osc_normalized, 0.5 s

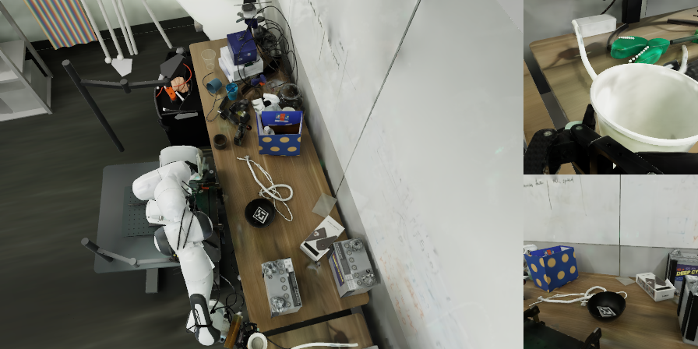R 379 -672 148, 87 -35 -36, -37 -93 0, 84. Camera 378 -762 1980, 3 46 -89, 100 -8 0

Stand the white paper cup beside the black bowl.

[0.000, 0.000, -0.002, 0.003, 0.001, 0.003, -1.00]
